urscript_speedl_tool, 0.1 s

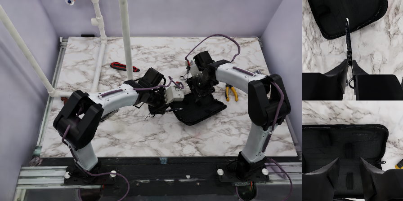R 238 894 540, -13 96 24, 89 0 46, 43. L 65 858 450, 65 76 8, 14 -1 -99, 11. Camera 942, 1 86 50, 100 -1 0

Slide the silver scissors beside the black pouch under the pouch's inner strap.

speedl(in_tool([-0.012, -0.001, 0.029, 0.00, 0.00, 0.00]), a=5) # right
rq_move(134) # right
speedl(in_tool([0.000, 0.000, 0.000, 0.00, 0.00, 0.00]), a=5) # left
rq_move(240) # left
